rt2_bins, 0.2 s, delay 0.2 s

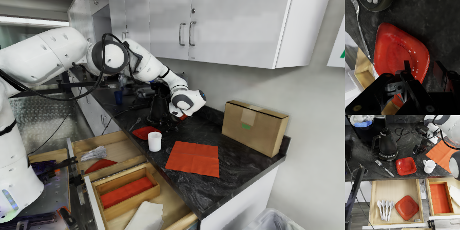R 642 225 50, -36 60 -71, 36 -62 -70, 39. Camera 194 -592 511, 50 78 -37, 85 -53 2

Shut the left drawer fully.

0 106 133 130 117 119 155 138
